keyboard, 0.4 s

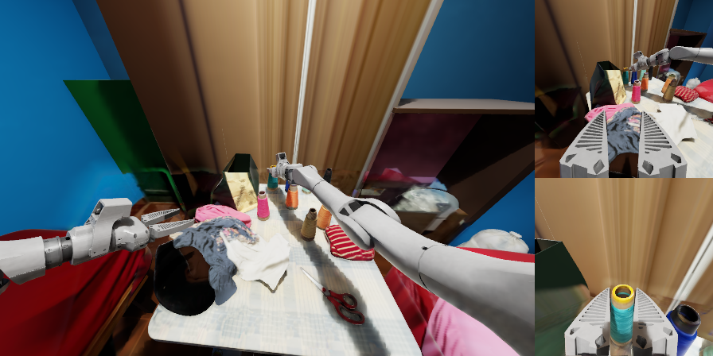R 35 488 833, -25 44 86, 96 1 28, 55. L -293 399 353, 49 46 74, 83 0 -55, 76. Base. Camera 658, 0 56 83, 100 0 0

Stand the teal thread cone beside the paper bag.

R> f20 w3 x7
